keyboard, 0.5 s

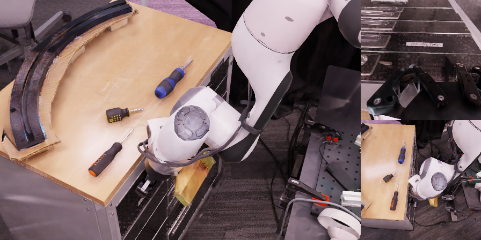R -83 922 670, -31 91 26, -49 8 -87, 44. Camera 827, 0 72 69, 100 0 0

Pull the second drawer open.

> d57 f38 w35 k1 q1 j2 x1
